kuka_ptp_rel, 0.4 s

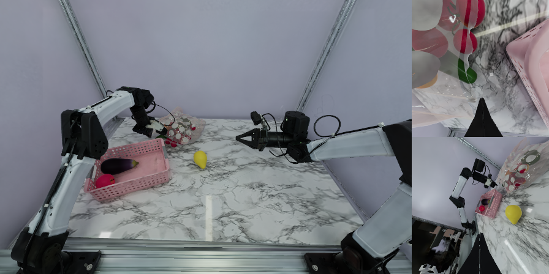R joints 19 99 47 39 -62 51, 343 -130 201, 16 98 -10, 46 -17 -87, 0. L joints -13 149 145 -78 1 91, 516 283 61, 13 -4 -99, -96 24 -14, 0. Camera -90 2 574, 76 -1 -65, 0 -100 2

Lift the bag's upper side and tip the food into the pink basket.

L: PTP_REL {A1 0.67, A2 0.20, A3 -1.58, A4 8.74, A5 -0.26, A6 6.30}
